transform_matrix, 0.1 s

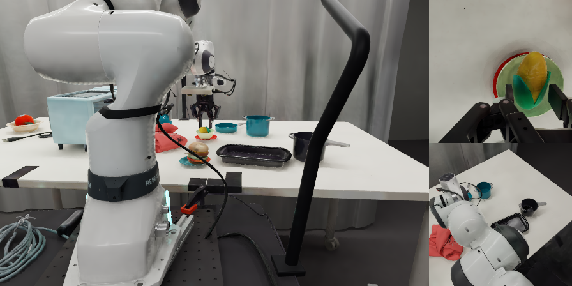R 733 -181 64, 0 -2 -100, 48 88 -1, 44. Camera -485 -121 338, 96 -8 -28, -8 -100 0
matrix: -0.879 0.477 0.002 0.733 0.476 0.879 -0.017 -0.181 -0.010 -0.014 -1.000 0.064; gripper: 0.044

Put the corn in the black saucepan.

matrix: -0.877 0.481 -0.005 0.733 0.481 0.877 0.002 -0.178 0.006 -0.001 -1.000 0.053; gripper: 0.045
